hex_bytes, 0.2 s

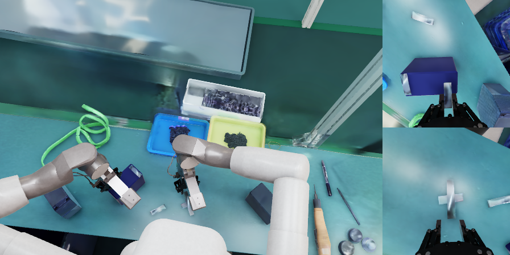R 11 1189 303, 3 98 -20, -96 -2 -26, 33. L -243 1092 295, 1 100 -1, -67 0 -74, 14. Camera 1245, 2 91 42, 100 -2 0

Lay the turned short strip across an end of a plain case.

7F281288D8078027FA8A77F885786980C7F8810E0C
